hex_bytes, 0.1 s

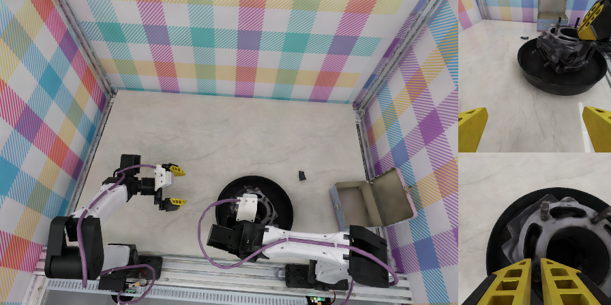R 57 864 254, 2 70 72, 100 3 -6, 8. L -145 868 341, 93 35 11, 12 -1 -99, 93. Camera 1000, 1 88 48, 100 -1 0

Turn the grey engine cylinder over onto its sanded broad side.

7FC81C8097E68077EBC90800800800800800800000
